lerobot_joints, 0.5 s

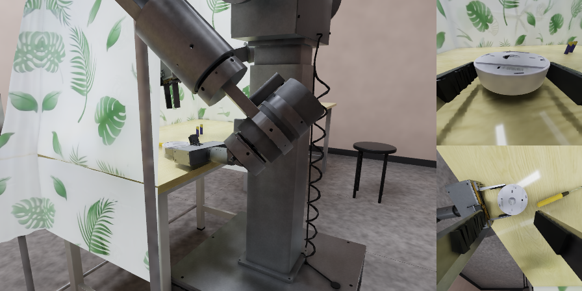R joints 159 -113 -124 -43 31 119 0, 302 72 178, -14 2 -99, 88 -45 -14, 66. L joints -48 -106 136 -93 -43 -46 81, 267 81 27, 96 -27 -9, -27 -96 0, 94. Camera -369 835 278, 52 -82 -24, -84 -54 0
{"right_j1.pos": 159.1, "right_j2.pos": -113.3, "right_j3.pos": -124.1, "right_j4.pos": -43.5, "right_j5.pos": 30.5, "right_j6.pos": 119.4, "right_j7.pos": 0.1, "right_grip.pos": 69, "left_j1.pos": -47.7, "left_j2.pos": -106.4, "left_j3.pos": 135.6, "left_j4.pos": -93.2, "left_j5.pos": -43.4, "left_j6.pos": -46.2, "left_j7.pos": 81.3, "left_grip.pos": 97}

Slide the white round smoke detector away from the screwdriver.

{"right_j1.pos": 159.1, "right_j2.pos": -113.3, "right_j3.pos": -124.1, "right_j4.pos": -43.5, "right_j5.pos": 30.5, "right_j6.pos": 119.4, "right_j7.pos": 0.0, "right_grip.pos": 68, "left_j1.pos": -43.8, "left_j2.pos": -107.9, "left_j3.pos": 139.2, "left_j4.pos": -102.5, "left_j5.pos": -44.0, "left_j6.pos": -42.1, "left_j7.pos": 61.3, "left_grip.pos": 82}
